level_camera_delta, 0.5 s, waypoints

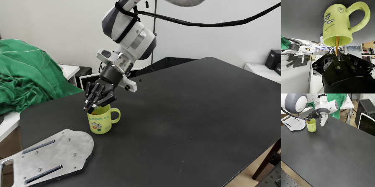R -167 371 450, -51 57 -65, 79 1 -61, 15. Camera 492, 2 56 83, 100 -3 0

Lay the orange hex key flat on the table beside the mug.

R503501500500500497485
